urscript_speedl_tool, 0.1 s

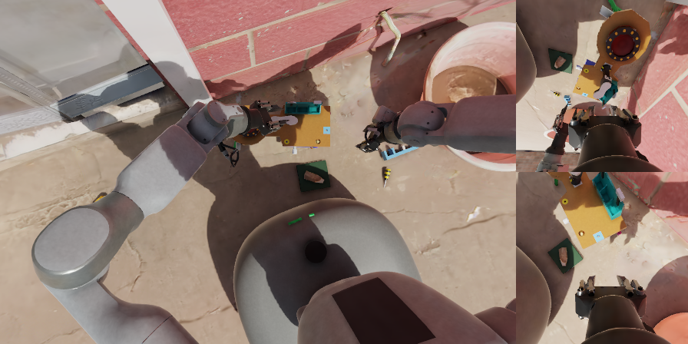R 332 1003 163, -14 99 5, 46 2 89, 54. L 73 892 214, 65 72 25, -43 8 90, 36. Camera 1142, 0 100 5, 100 0 0

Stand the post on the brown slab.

speedl(in_tool([-0.082, 0.042, 0.010, -0.10, -0.13, -0.36]), a=5) # right
rq_move(120) # right
speedl(in_tool([-0.044, -0.029, 0.028, -0.30, -0.37, -0.58]), a=5) # left
rq_move(159) # left
